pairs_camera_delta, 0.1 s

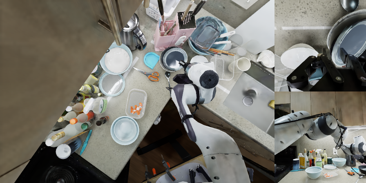R 313 -168 771, 10 -35 93, -85 -52 -10, 34. Camera 861, 0 -6 -100

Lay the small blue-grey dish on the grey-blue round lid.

position x=+0 y=-9 z=+1 rotation rx=+1.5 ry=-0.2 rz=-0.1 grip=-1
